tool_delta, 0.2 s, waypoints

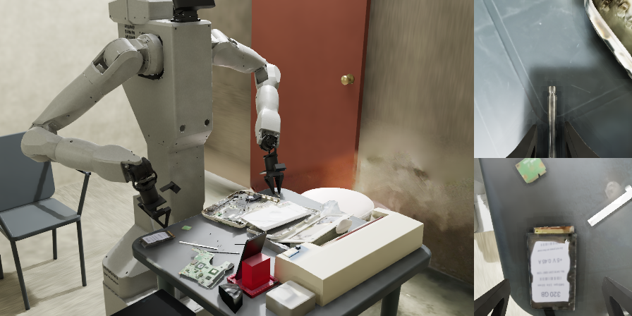R -267 812 1603, 22 96 19, 55 4 -83, 80. L 165 880 2006, 15 87 -47, -96 1 -29, 23. Camera 894, 0 34 94, 100 0 0

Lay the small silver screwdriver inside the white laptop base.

R518517446499499500501 L500500501499501500477
